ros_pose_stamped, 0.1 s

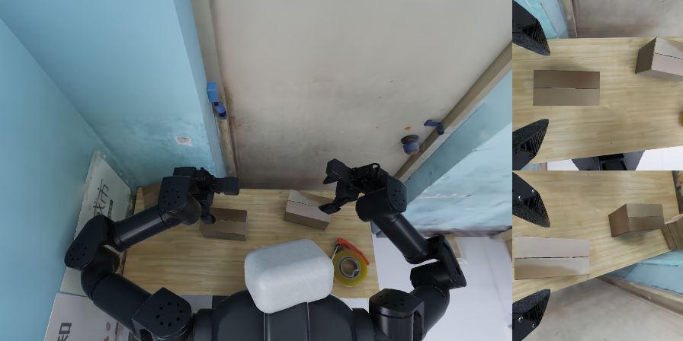R 438 -171 232, 12 49 -86, 97 -26 -1, 92. L 388 193 252, -2 -20 -98, -100 10 0, 92. Camera 20 49 1310, 43 1 -90, 0 -100 -1
right_pose: {position: {x: 0.4376, y: -0.1707, z: 0.2318}, orientation: {x: -0.766, y: -0.588, z: -0.204, w: 0.161}}
right_gripper: {position: 0.0917}
left_pose: {position: {x: 0.3881, y: 0.1932, z: 0.2523}, orientation: {x: 0.667, y: -0.737, z: 0.070, w: 0.076}}
left_gripper: {position: 0.0924}

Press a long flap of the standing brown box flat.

right_pose: {position: {x: 0.4379, y: -0.1728, z: 0.2390}, orientation: {x: -0.766, y: -0.587, z: -0.205, w: 0.160}}
right_gripper: {position: 0.0922}
left_pose: {position: {x: 0.3887, y: 0.1943, z: 0.2530}, orientation: {x: 0.668, y: -0.737, z: 0.070, w: 0.074}}
left_gripper: {position: 0.0923}
